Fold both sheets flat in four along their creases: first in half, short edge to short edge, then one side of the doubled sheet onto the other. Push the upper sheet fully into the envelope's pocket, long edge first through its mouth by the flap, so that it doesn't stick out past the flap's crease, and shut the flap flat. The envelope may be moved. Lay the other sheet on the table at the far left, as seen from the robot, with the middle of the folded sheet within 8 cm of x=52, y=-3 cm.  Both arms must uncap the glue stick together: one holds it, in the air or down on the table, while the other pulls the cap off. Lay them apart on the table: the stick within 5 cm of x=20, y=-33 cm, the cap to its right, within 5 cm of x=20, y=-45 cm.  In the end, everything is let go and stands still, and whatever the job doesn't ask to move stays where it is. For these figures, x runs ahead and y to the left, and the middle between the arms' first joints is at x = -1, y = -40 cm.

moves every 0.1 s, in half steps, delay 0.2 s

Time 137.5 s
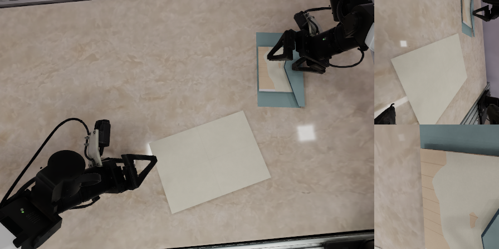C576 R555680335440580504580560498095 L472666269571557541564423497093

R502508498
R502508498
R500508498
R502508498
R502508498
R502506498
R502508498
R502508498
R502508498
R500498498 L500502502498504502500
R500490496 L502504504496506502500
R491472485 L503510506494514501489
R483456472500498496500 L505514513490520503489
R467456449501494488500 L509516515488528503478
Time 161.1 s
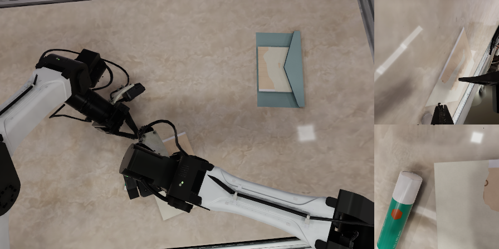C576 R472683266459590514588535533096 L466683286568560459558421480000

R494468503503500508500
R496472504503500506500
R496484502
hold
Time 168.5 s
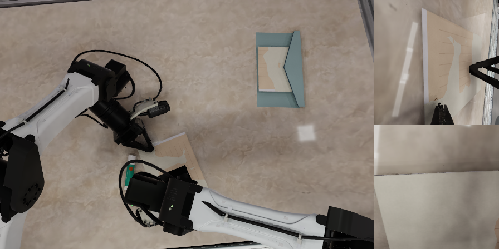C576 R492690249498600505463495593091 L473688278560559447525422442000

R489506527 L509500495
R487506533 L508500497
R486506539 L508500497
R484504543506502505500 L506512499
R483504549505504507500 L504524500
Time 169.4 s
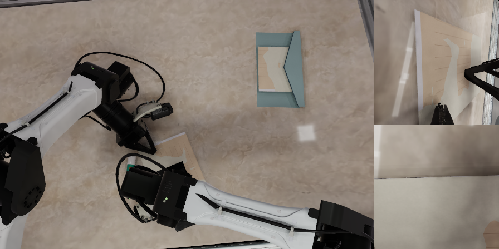C576 R491690252500600503463497593091 L474688277560560447526423442000

R491504531508502505500 L492540501501502506500
R491504531508504505500 L490546501501502508500
R491504529508504505500 L488550501501502510500
R491504527508502505500 L486554501501502510500
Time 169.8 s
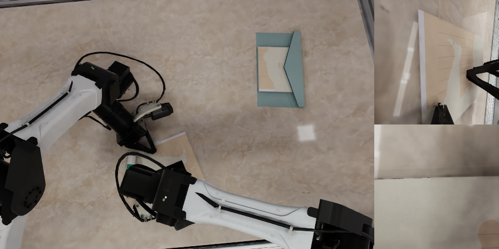C576 R490690252500600503462497593091 L474689277559561447526424441000

R491504525508502505500 L486552501501502510500
R491504525508502505500 L488552501501502510500
R491504525508502505500 L488552499501502510500
R491504525508502505500 L488552501501502510500
R491504525508502505500 L488552501501502510500
R491504525508502505500 L488552501501502510500
R491504525508502505500 L486550499501502510500
R491504525508502505500 L488550499501502508500
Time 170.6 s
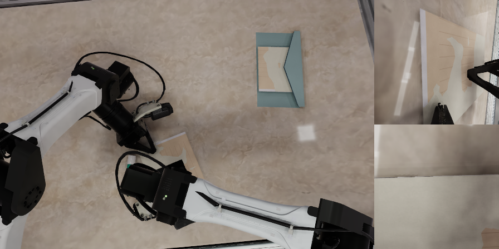C576 R490690252500600503462497593091 L474689277559561447526424441000

R490502523508502505500 L488548499501502508500
R488500519508502505500 L488548497501504508500
R488498519508502505500 L488548499501504508500
R488496519508502505500 L488548497501504508500
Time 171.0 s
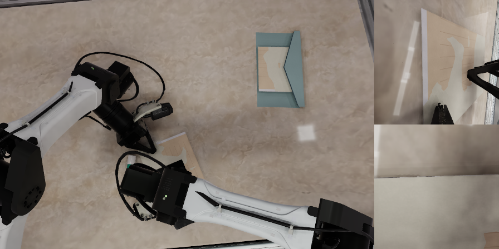C576 R490690252500600503462497593091 L474689277559561447527424441000

R488494521508502505500 L488548499501504508500
R488492521507502507500 L488548499501504508500
R490486521507502509500 L488548499501504508500
R490482521507502511500 L488548499501504508500
R490482521507502511500 L488548497501504508500
R490482519507502509500 L488548499501504508500
R490482521507502509500 L488548497501504508500
R490482521507502509500 L488548497501504508500
R490482521507502509500 L488548499501504508500
R490482521507502509500 L488548497501504508500
R490484519507502509500 L488548499501504508500
R490484519507502509500 L488548499501504508500
R490476521507502513500 L488548499501504508500
R490470523507502515500 L488548497501504508500
R488462525508502517500 L488548499501504508500
R487454527510502519500 L488548497501504508500
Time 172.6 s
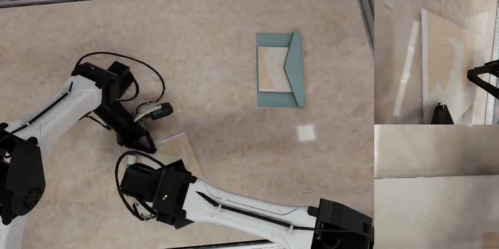C576 R490690253499600504462496593091 L474689277559561447527424441000

R487440529514502523500 L488548499501504508500
R487428533519500528500 L488548499501504508500
R487416535523500532500 L488548497501504508500
R482406536527498537500 L488548497501504508500
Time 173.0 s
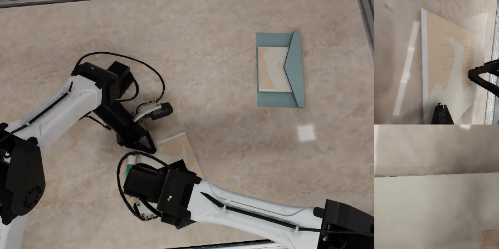C576 R491690253495600505463493592091 L474689277559561447527424441000

R480416536523500530500 L488548497501504508500
R479432534520500524500 L486548497501504508500
R479448530516502520500 L488548497501504508500
R479460528514502517500 L488548497501504508500
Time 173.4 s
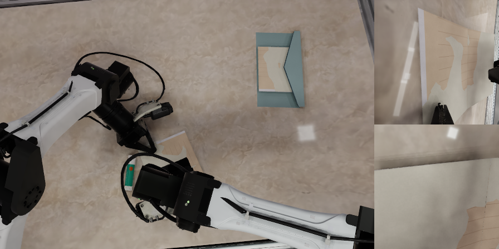C576 R491683254486599510462485591091 L474689278559561447527424441000

R479460528513504515500 L488548497501504508500
R479456528513504515500 L488548497501504508500
R479456528513504515500 L488548497501504508500
R479460526513504515500 L486548497501504508500
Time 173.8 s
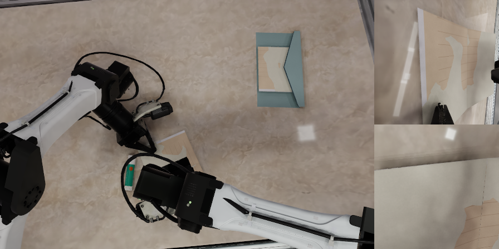C576 R491683254486598511462485591091 L474689278559561448527424441000

R480470524511504513500 L486548497501504508500
R482484520507504511500 L488548497501504508500
R484496517505502507500 L488546495501504508500
R485498515503502506500 L488548495501504510500
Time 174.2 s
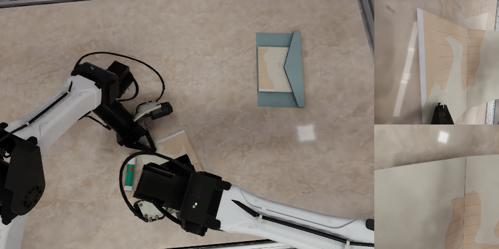C576 R490678256482597514463480591091 L474689278560561448527423441000

R485498515503502506500 L488548495501504510500
R497492490502498504500 L488548495501504510500
R509486467498494504500 L488548495501504510500
R514498459504494500500 L488548495501506508500
R517514451511496495500 L488548495501506508500
R521540448507498487500 L488548495501506508500
